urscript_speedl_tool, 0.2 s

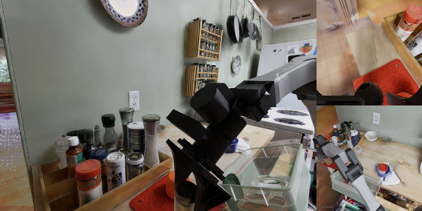R 67 251 263, -65 73 -23, -34 -1 94, 74. Camera 336, 0 19 98, 100 -1 0

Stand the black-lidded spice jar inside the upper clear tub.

speedl(in_tool([-0.002, 0.002, -0.002, 0.00, 0.00, 0.00]), a=5)
rq_move(0)
